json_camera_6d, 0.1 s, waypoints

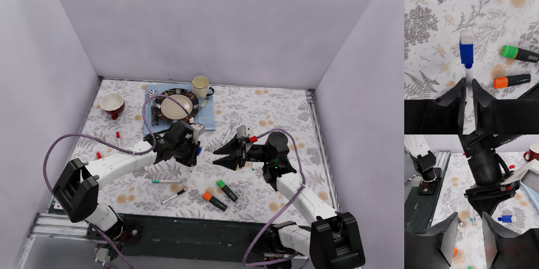R 48 74 787, -100 -5 3, 6 -83 56, 32. L -32 105 916, 49 16 86, 80 31 -51, 8. Camera 943, 1 -53 -85
{"right": {"position": [0.048, 0.074, 0.787], "rotation": [0.000, -0.557, -0.830, 0.056, -0.829, 0.556], "gripper": 0.032}, "left": {"position": [-0.032, 0.105, 0.916], "rotation": [0.353, -0.935, -0.021, 0.799, 0.314, -0.513], "gripper": 0.008}}

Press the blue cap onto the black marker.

{"right": {"position": [0.048, 0.074, 0.787], "rotation": [-0.003, -0.553, -0.833, 0.072, -0.831, 0.551], "gripper": 0.032}, "left": {"position": [-0.050, 0.146, 0.944], "rotation": [0.256, -0.913, 0.318, 0.946, 0.169, -0.278], "gripper": 0.000}}
